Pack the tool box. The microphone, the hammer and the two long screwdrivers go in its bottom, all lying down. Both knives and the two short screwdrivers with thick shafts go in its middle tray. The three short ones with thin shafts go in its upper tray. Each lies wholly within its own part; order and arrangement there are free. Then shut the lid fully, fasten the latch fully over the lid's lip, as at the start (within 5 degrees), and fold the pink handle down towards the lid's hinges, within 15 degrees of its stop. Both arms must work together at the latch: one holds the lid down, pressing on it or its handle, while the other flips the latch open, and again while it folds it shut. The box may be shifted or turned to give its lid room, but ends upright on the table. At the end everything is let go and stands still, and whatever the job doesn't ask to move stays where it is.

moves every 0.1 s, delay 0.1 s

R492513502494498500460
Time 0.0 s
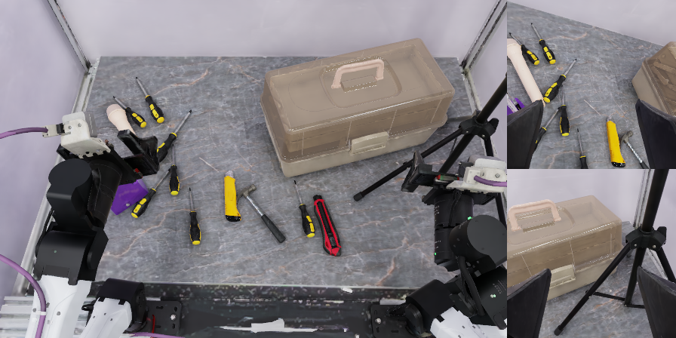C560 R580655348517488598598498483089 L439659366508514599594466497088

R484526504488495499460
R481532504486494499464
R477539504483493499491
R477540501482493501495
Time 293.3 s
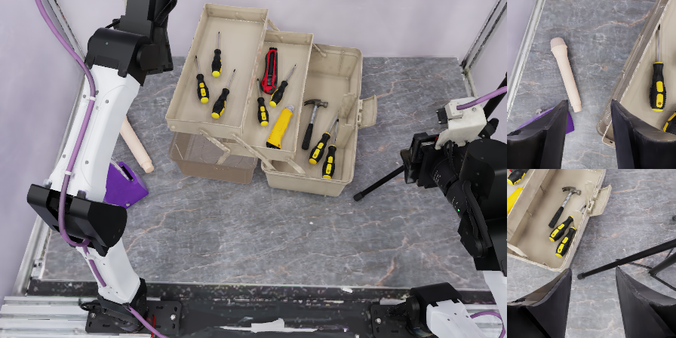C560 R569659355485534593599498516046 L440654408473560575596510527039

L471526525495496502500
L473530527496496502500
L474536528496496502500
L477540528496497502500
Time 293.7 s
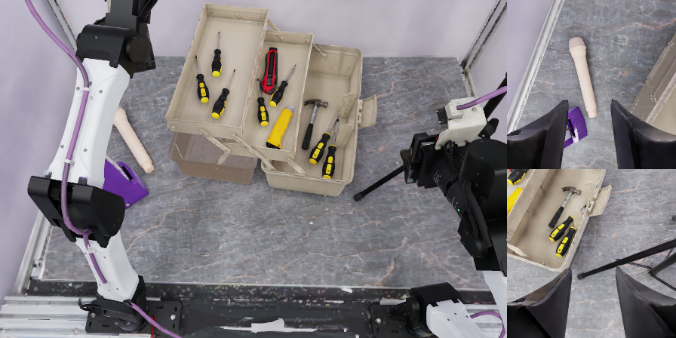C560 R569659355485534593599498516046 L429659412465562570593514534039

L478544528496497502500
L479545528498496502500
L481543528499496502500
L482545527500496502500
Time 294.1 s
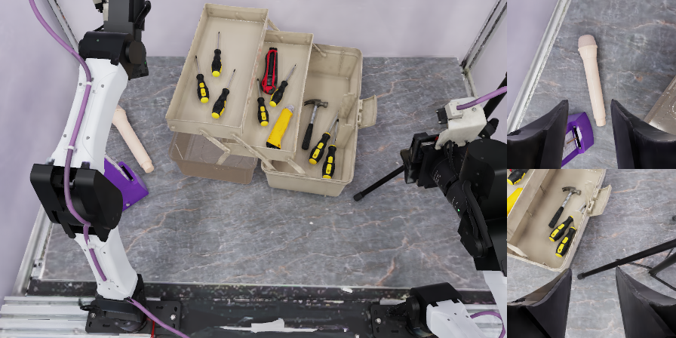C560 R569659355485534593599498516046 L421671416460565564590518539039

L482546525500496503500
L482547523500496503500
L482547520501496503500
L483548519502496503500
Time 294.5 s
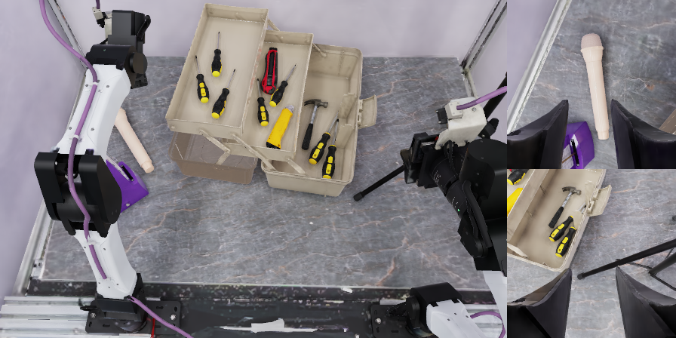C560 R569659355485534593599498516046 L416684419456566561588520543039

L484548516502496503500
L486548514503496503500
L487548512503496504500
L487546510503496503500
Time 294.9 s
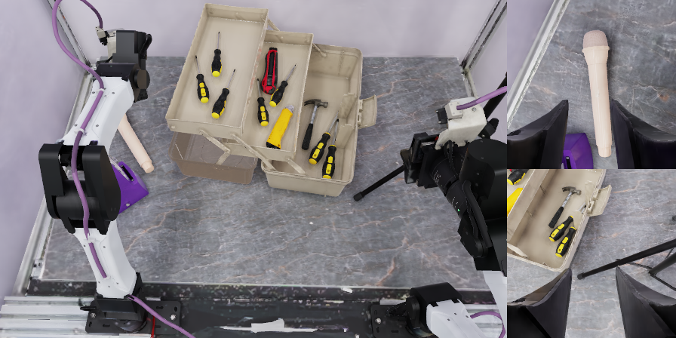C560 R569659355485534593599498516046 L412698419452566558586523546039

L489534511503497503500
L490528510504497502500
L491524507504497502500
L493525504503498502500
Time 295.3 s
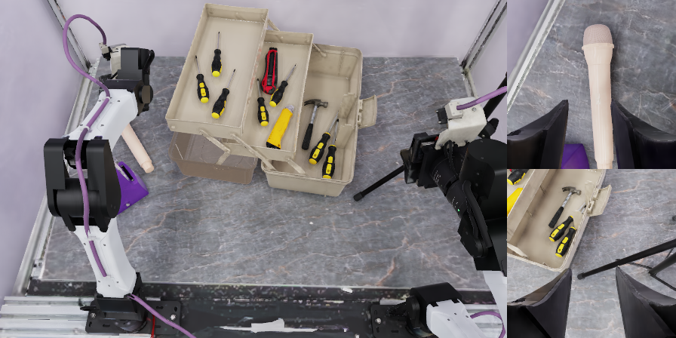C560 R569659355485534593599498516046 L410708419449564557584524549039

L493523503502498502500
L493519505502498502500
L494516506
L494516505
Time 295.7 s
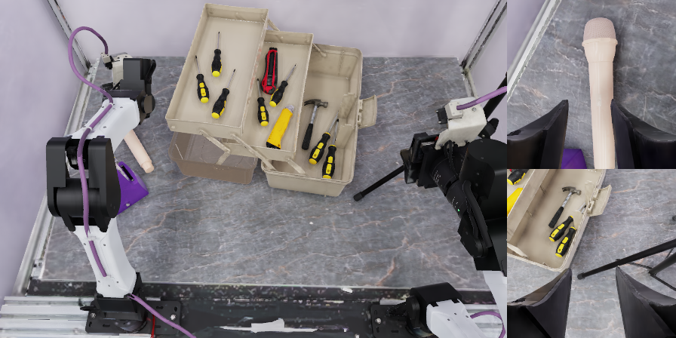C560 R569659355485534593599498516046 L409712418447563557583524550039

L494518503
L494519502
L494519503500498501500
L495515504
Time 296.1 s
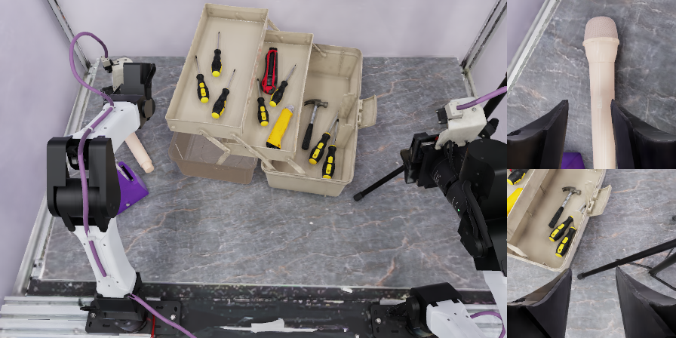C560 R569659355485534593599498516046 L408714418446562557583524551039

L496513505
L497512504
L497512504
L497513503
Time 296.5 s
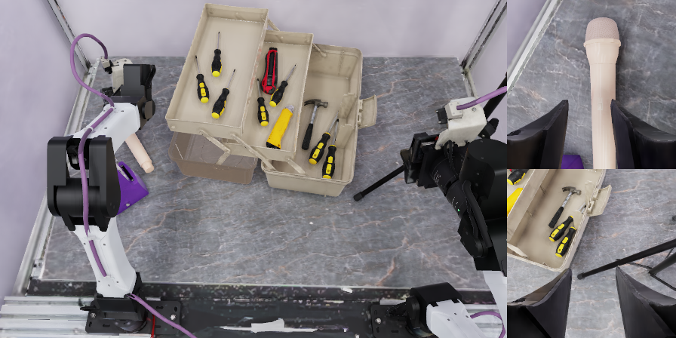C560 R569659355485534593599498516046 L407715418446561558582524552039

L498512503
L498507502
L499501501
L499498501
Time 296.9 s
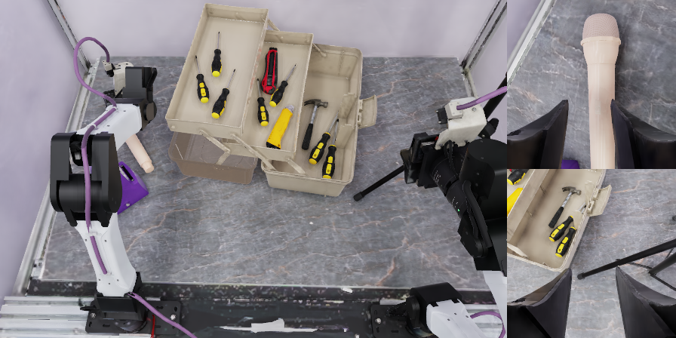C560 R569659355485534593599498516046 L407719418445562556582525552039

L500498500
L500498500
hold
hold
L500510498500500500516
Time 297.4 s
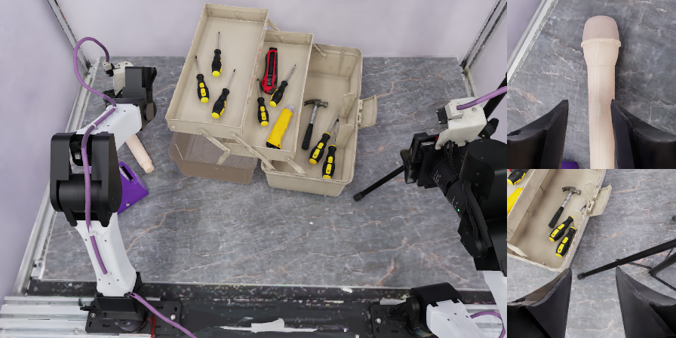C560 R569659355485534593599498516046 L407718419445561557582525552039

L501519496500500500516
L501519496500500500512
L501520498
L501518502
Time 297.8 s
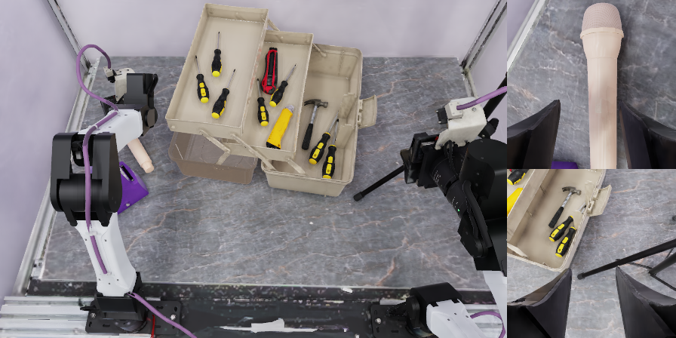C560 R569659355485534593599498516046 L407723417445562556582526552055

L501518503
L501515503
L501513503
L501511503
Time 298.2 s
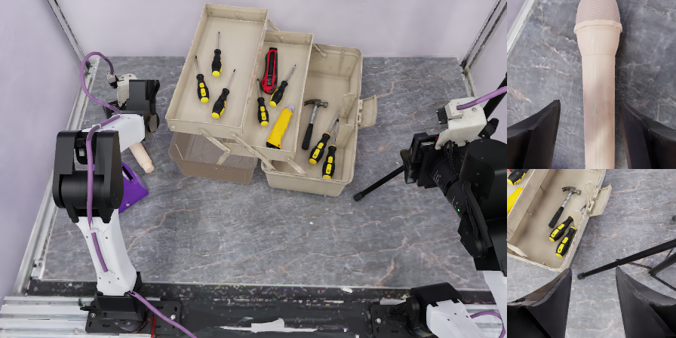C560 R569659355485534593599498516046 L407727417445562556581525552055

L501511502
L501513501
L501514500
L501513501
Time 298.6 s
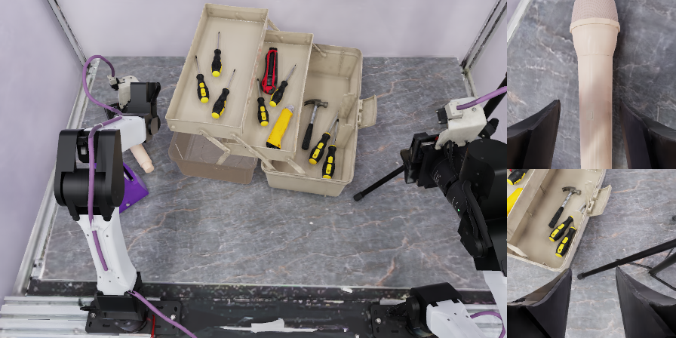C560 R569659355485534593599498516046 L407730417445561557581525552055

L501510501
L501507501
L501504501
L501504500
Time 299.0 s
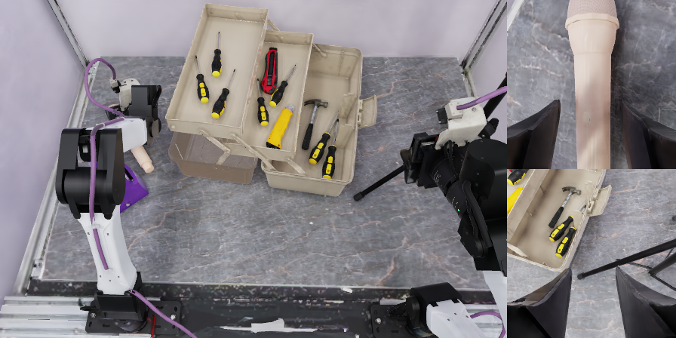C560 R569659355485534593599498516046 L407731417445561557581525552055

L501504500
L501504500
L501504500
L501503499
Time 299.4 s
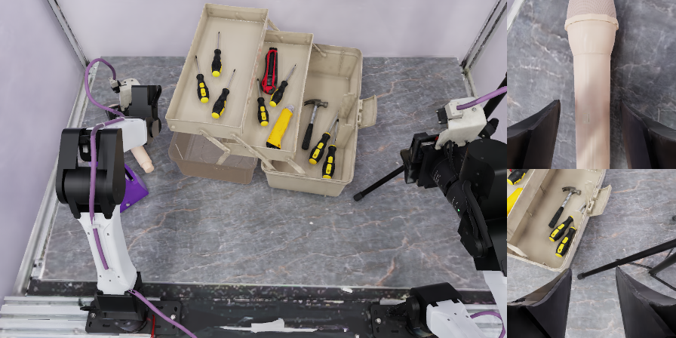C560 R569659355485534593599498516046 L407732418445561557581525552055

L501502500
hold
hold
hold
L501500500500500500460
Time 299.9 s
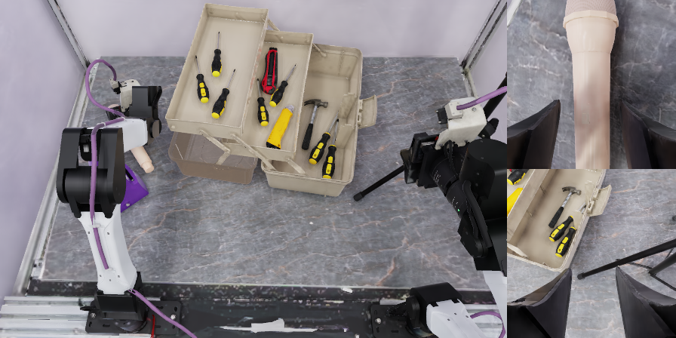C560 R569659355485534593599498516046 L407733417445561557581525552055

L501499500500500500460
L501500500500500500460
L501499500500500500468
L501499500500500500468
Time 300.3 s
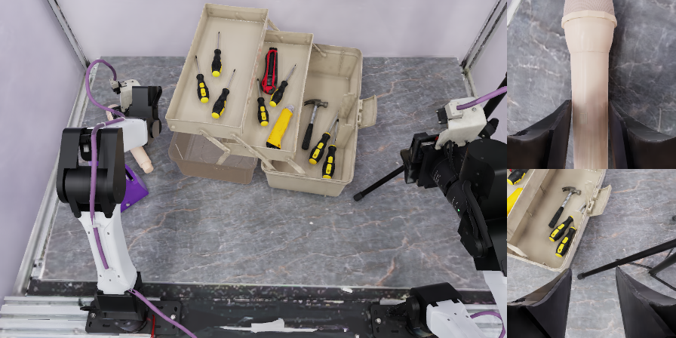C560 R569659355485534593599498516046 L407733417445561556581525552033

L501499500500500500468
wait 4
L499476500
L500452500499501500490
L501430508498504500490
L502410517498507500490
L503421519502507500490
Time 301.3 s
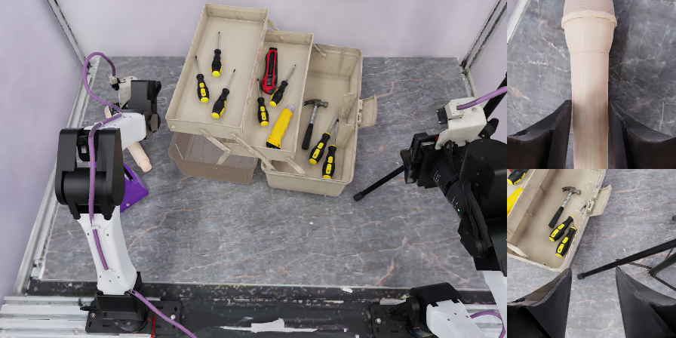C560 R569659355485534593599498516046 L406727417445564553581528551033

L505422514500510501490
L507429505495512501490
L512421503494515502490
L517409503498517503490
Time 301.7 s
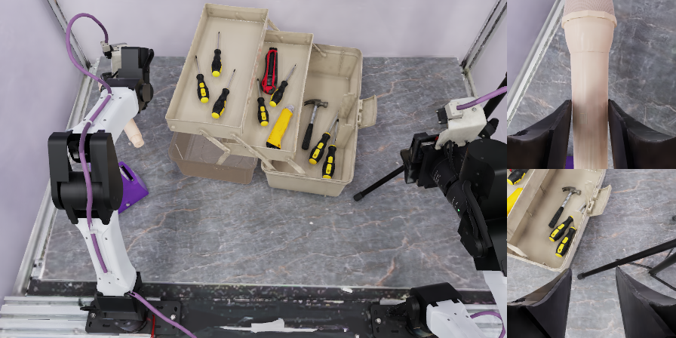C560 R569659355485534593599498516046 L407706423447563557584528547033

L524412494500518504490
L529415484500519505490
L526433485501515504490
L530430483504515504490
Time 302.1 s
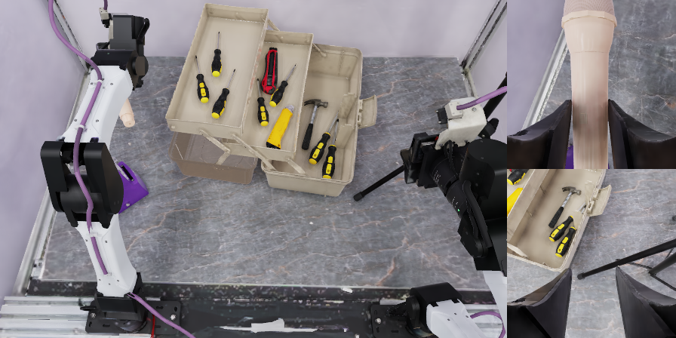C560 R569659355485534593599498516046 L412686424452562562588532536033

L533429481506515504490
L543427477508517504490
L536436482508514503490
L538434479510513503490
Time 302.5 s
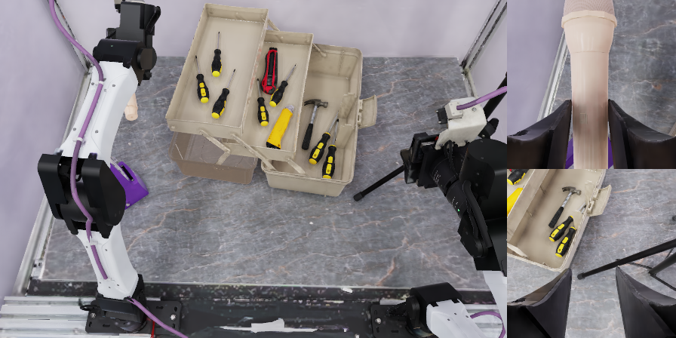C560 R569659355485534593599498516046 L423672420459559569591534525033

L534442481510511503490
L536450480509510503490
L539452480509510502490
L529457484508508501490
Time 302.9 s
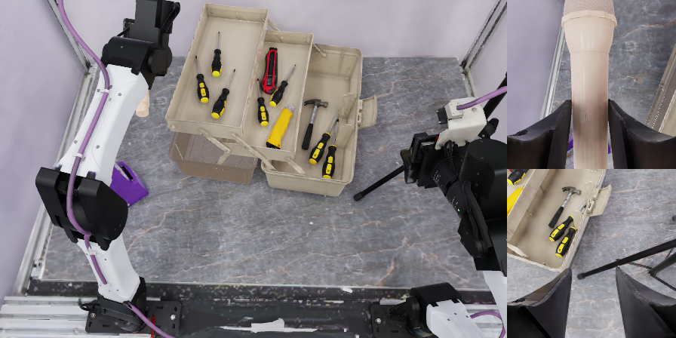C560 R569659355485534593599498516046 L436662416466555576592535516033

L528459486509506500490
L529462485509505500490
L536463484509506500490
L531464486509505499490
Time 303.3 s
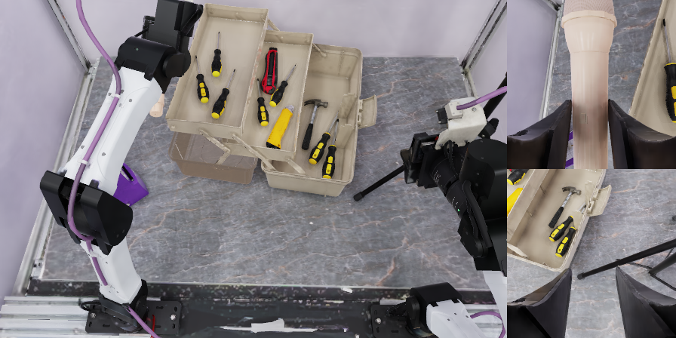C560 R569659355485534593599498516046 L447658413471553580592537510033

L533467489509504497490
L532472491508503497490
L537476493508503497490
L531483496506502498490
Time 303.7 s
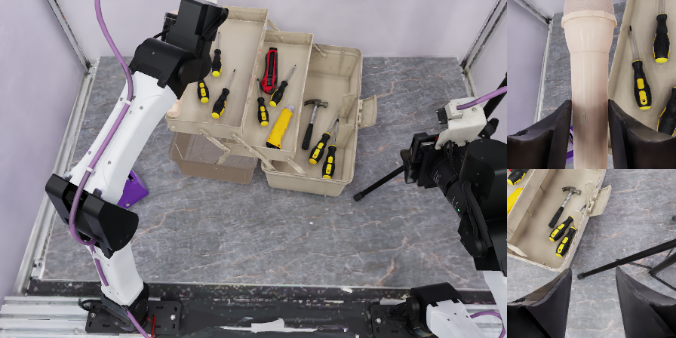C560 R569659355485534593599498516046 L458651410476548584593535506033

L536491497505503498490
L536493498505502498490
L542491497507503497490
L534488498507502497490
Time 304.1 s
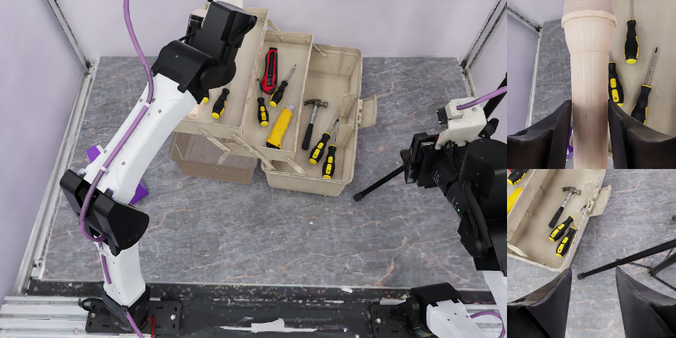C560 R569659355485534593599498516046 L470651408480546586594535503033

L536488498507502496490
L536486500508501496490
L542487500509502495490
L533490499508501496490
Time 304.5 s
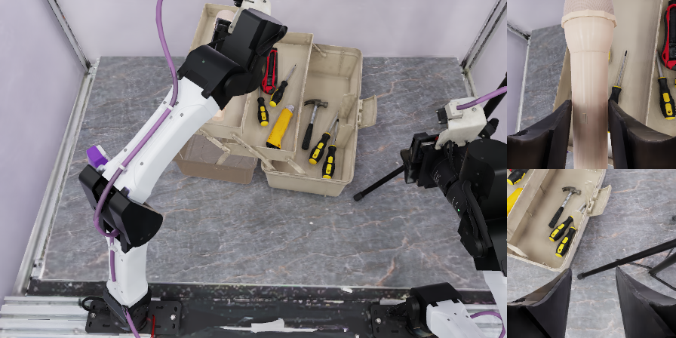C560 R569659355485534593599498516046 L482652407484544589594534500033

L536492497508502496490
L537490499509501494490
L543490499510502494490
L536489500509501494490
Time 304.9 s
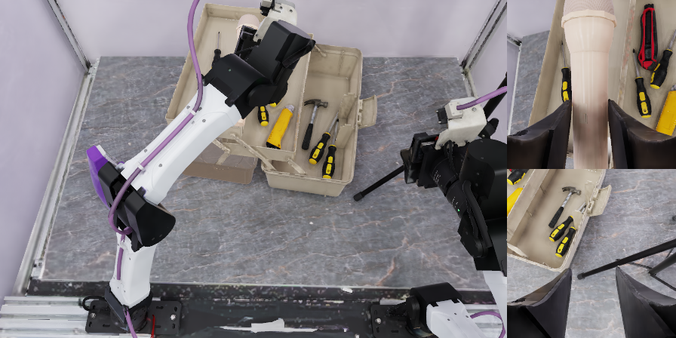C560 R569659355485534593599498516046 L494654406487541590594535498033

L537492499509502494490
L537493499509501493490
L542493498510502492490
L535492499508501492490
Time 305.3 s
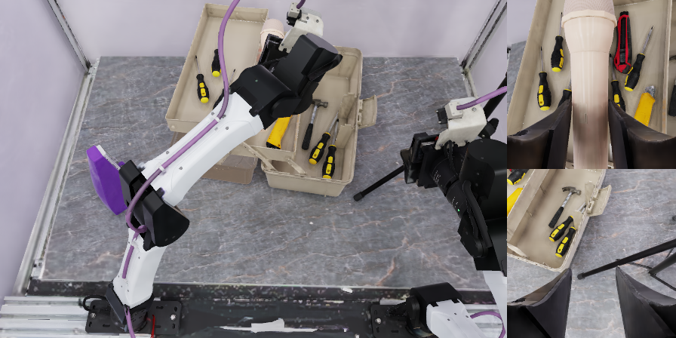C560 R569659355485534593599498516046 L505656404490537592594534496033

L537497498507502493490
L536498500507502493490
L539502499507502493490
L532499499507502493490
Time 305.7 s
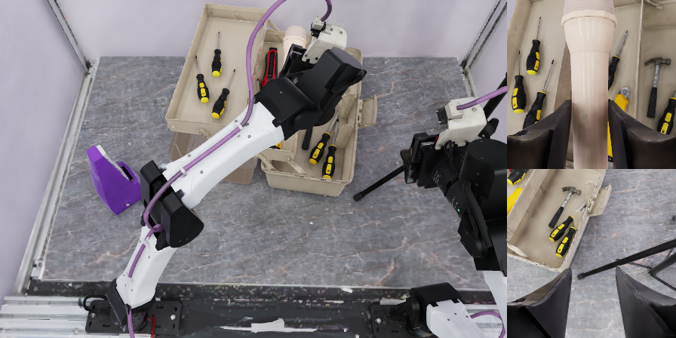C560 R569659355485534593599498516046 L516660403494535593595532494033

L532505500505502494490
L529509503504502494490
L530517505502502495490
L526514505502502496490
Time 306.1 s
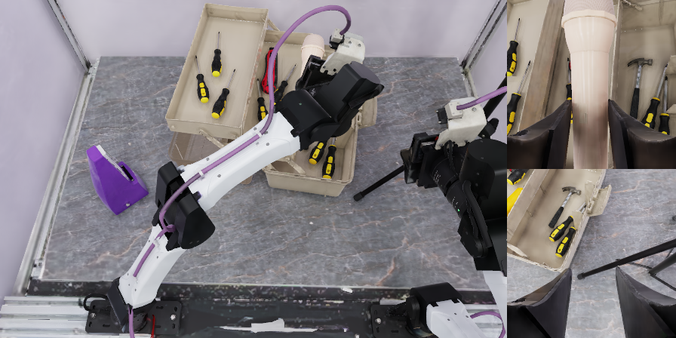C560 R569659355485534593599498516046 L525666402497534594595531492033

L523518505500503496490
L520518506499504496490
L519521509498505496490
L517520508497505496490
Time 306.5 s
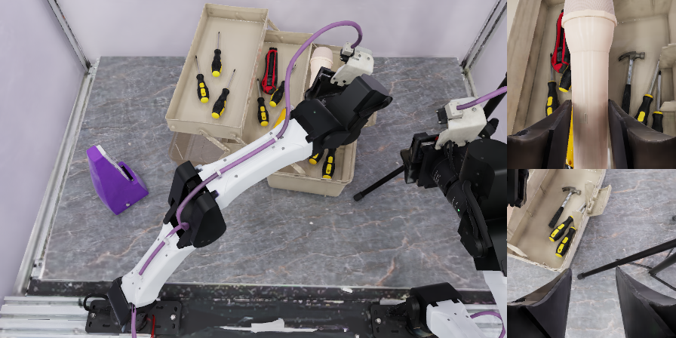C560 R569659355485534593599498516046 L531676403498536593594532490033

L514530509495505499490
L512536509493505500490
L508541512491505500490
L505534511493504500490
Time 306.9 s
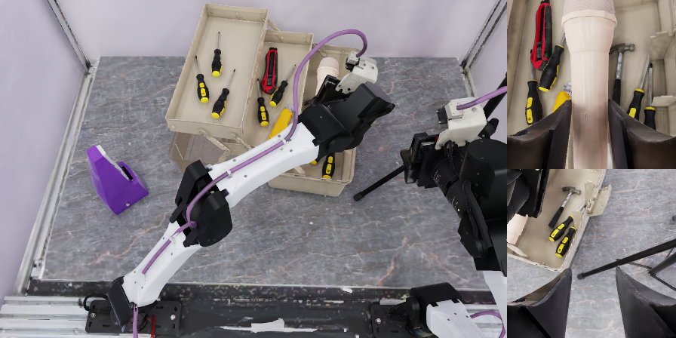C560 R569659355485534593599498516046 L535685404500540592593533485033

L502536512492503500490
L500537510493503500490
L501536509493503499490
L501542507494503499490
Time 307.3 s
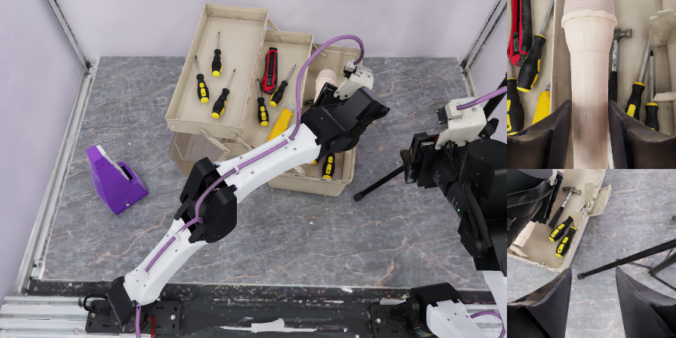C560 R569659355485534593599498516046 L534697406500547588592535481033

L503544507496502498490
L504544506498501497490
L506538506500501495490
L506531506501501495490
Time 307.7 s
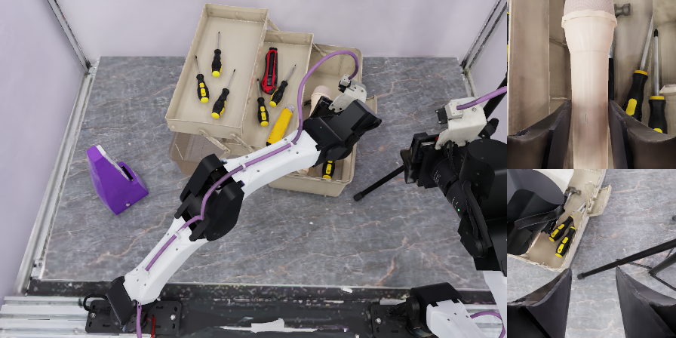C560 R569659355485534593599498516046 L533711407499552586590537478033

L506518506501501495490
L507513506502501495490
L507510506502501495490
L505512505501501495490
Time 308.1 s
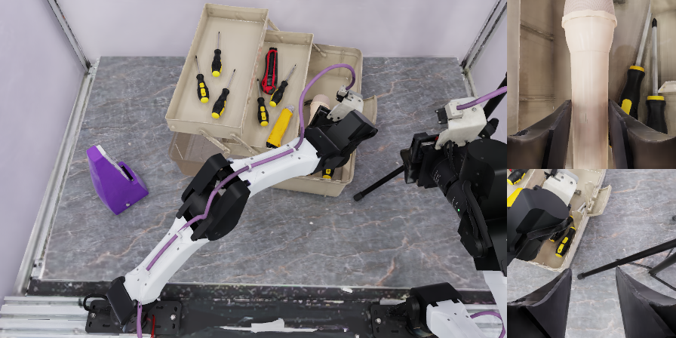C560 R569659355485534593599498516046 L533718407500551586591536478033

L504512504501501496490
L504512504500501497490
L504511504500501497490
L504511504500501497490
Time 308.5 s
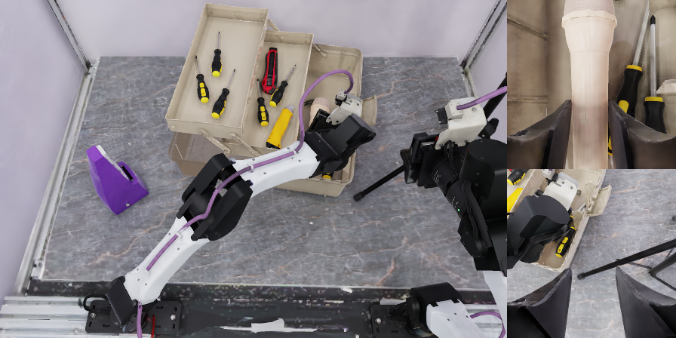C560 R569659355485534593599498516046 L534721407501551586591535478033

L503511504500501497490
L503508504500501497490
L503506504500501497490
L503504504500501497490
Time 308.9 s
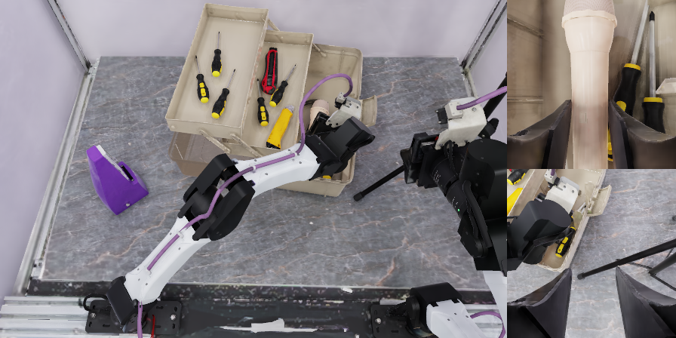C560 R569659355485534593599498516046 L534724407501551586591535478033

L503502503
L502502503
L502502503
L502502503
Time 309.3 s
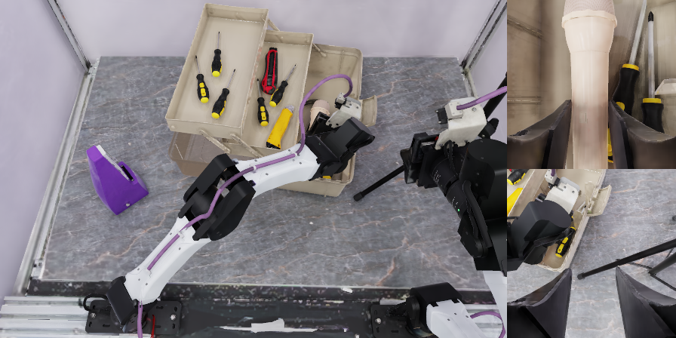C560 R569659355485534593599498516046 L534724407501551586591535478033

L501501503
L501501502
hold
hold
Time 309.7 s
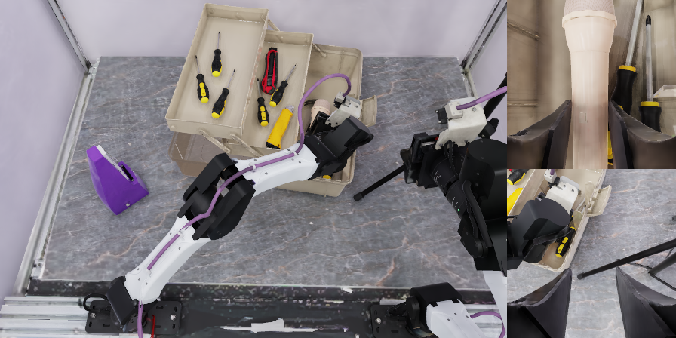C560 R569659355485534593599498516046 L535724408503551586592533478033

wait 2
L500501499500500501514
L500501499500500501511
L500501499500500501511
hold
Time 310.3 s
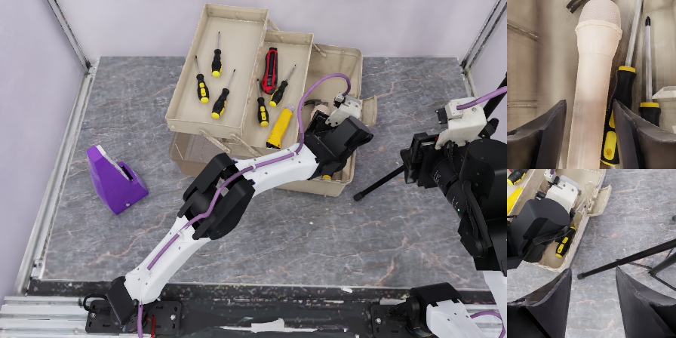C560 R569659355485534593599498516046 L535724408503551586592532478044

hold
hold
L499486499
L499470499
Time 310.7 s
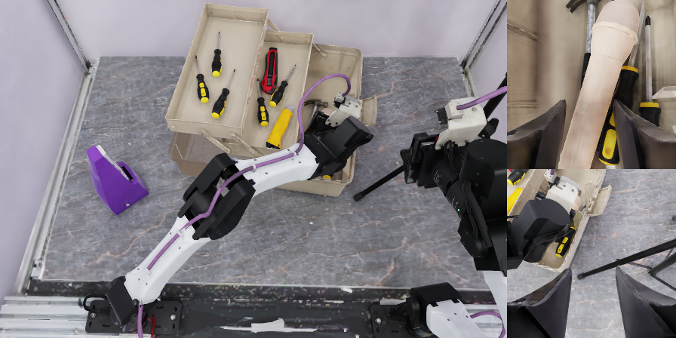C560 R569659355485534593599498516046 L535725408503551586592533478044

L499462499
L500447500
L500438500
L499439499
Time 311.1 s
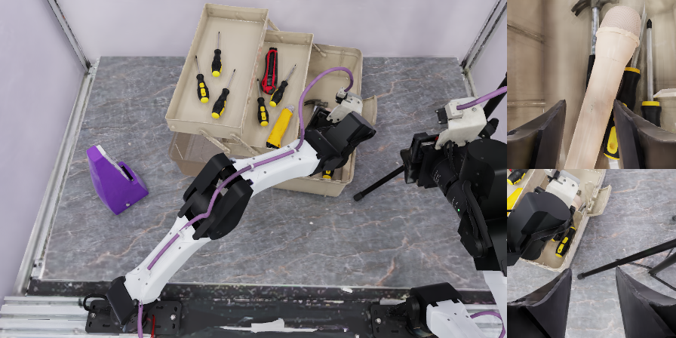C560 R569659355485534593599498516046 L535720408502552586591534477044

L496435498
L492434496
L490437495
L486436494502501499500
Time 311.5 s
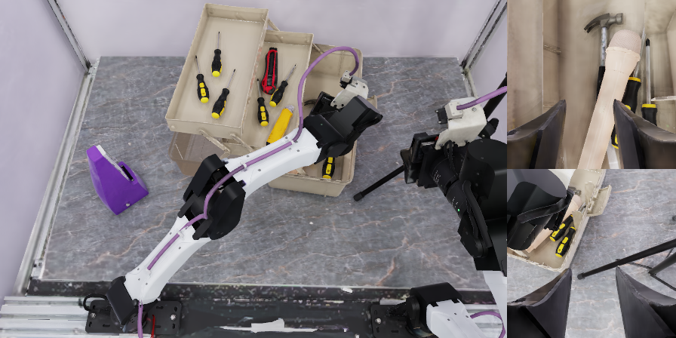C560 R569659355485534593599498516046 L536707409502551586592533478044

L481436492
L478435492
L475426492503502498500
L480433495504502497500
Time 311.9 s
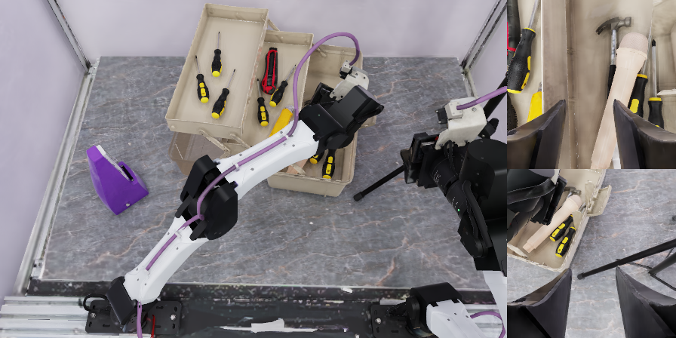C560 R569659355485534593599498516046 L533699407502552585591535477044

L478430493505502497500
L476433493505501498500
L472434491504502499500
L469432489503502499500
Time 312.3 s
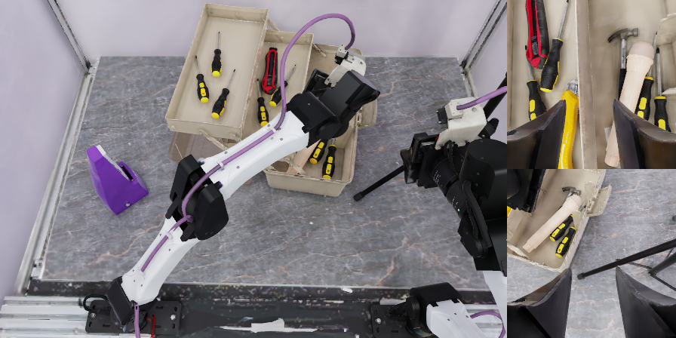C560 R569659355485534593599498516046 L529687406504550586591534476044

L468430488504502498500
R489501509502498495500 L465428487504502497500
R478502518503495490500 L464428485504502497500
R470503525504493487500 L464433485503503497500
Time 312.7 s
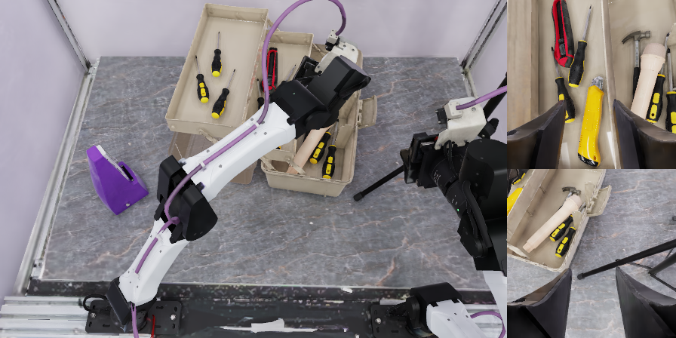C560 R568658355484534593598497518046 L523675405504549587591534476044

R467505528506494484500 L462437484502503498500
R468504527509496483500 L460440483502504497500
R468501523511496484500 L460442482502503497500
R466502520512497483500 L455446480501504496500
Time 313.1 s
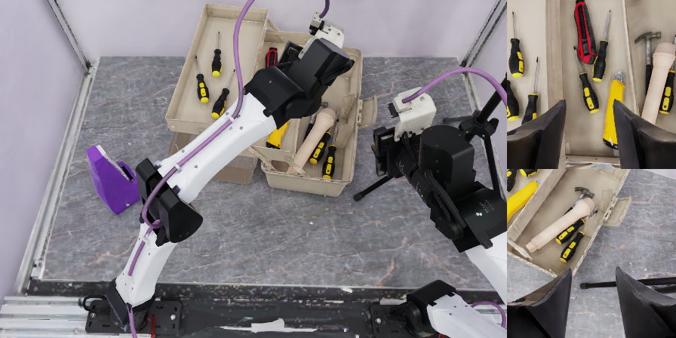C560 R555662362479537591594483529046 L514663403506549587591533475044

R466499516514498484500 L452454479500504497500
R464500513514498484500 L453465479498505498500
R464502509513499484500 L452478481496505497500
R464502506514501485500 L454489482494505496500
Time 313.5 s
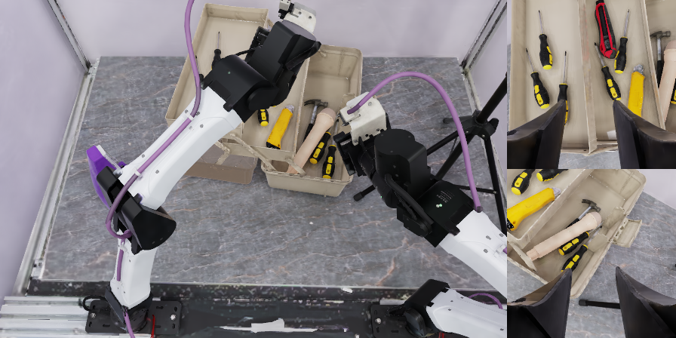C560 R542665366477532592588466534046 L502652399509549587592529474044

R464502503513501485500 L455498483493506496500
R464503499513502485500 L457499485493505494500
R465503497513503485500 L459500485493505492500
R466502495512503486500 L463499486494505491500
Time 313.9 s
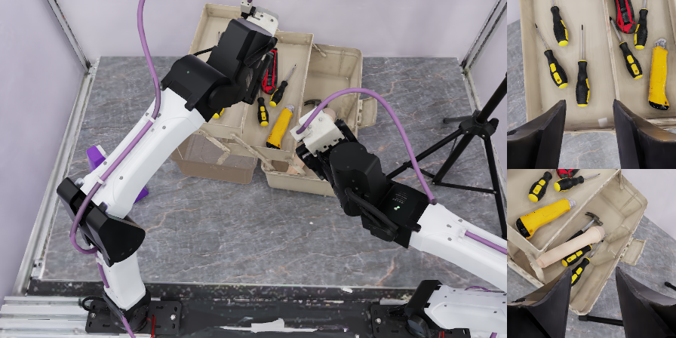C560 R528667366477527594579450534046 L487656396510558581592525471044

R466504493512503486500 L463491486494505492500
R466504491511504486500 L463482485495504493500
R466503490511504487500 L464476485496504495500
R465502488510504488500 L462471480496504497500
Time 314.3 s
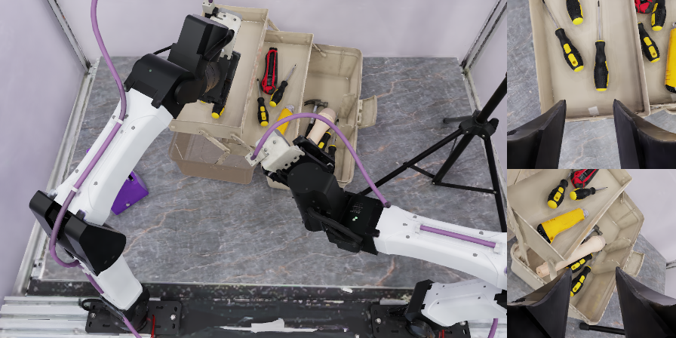C560 R515672364479522595569435531046 L474658395513564575594516470044

R464499488510504489500 L461463478497504497500
R465496489510504490500 L462460475498504497500
R464500489510503489500 L459466474497504497500
R465504489509503488500 L458477473495504498500
